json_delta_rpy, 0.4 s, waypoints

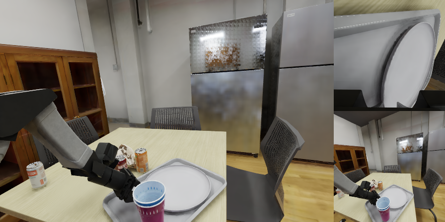R 420 -132 42, 53 -50 -69, 51 -46 72, 24. Camera -31 -349 452, 94 24 -23, 23 -97 -8

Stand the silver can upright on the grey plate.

{"arm": {"position": {"x": -20.7, "y": 123.9, "z": 104.9}, "rotation": {"roll": 16.5, "pitch": -0.4, "yaw": 3.2}, "grip": 1.00}}
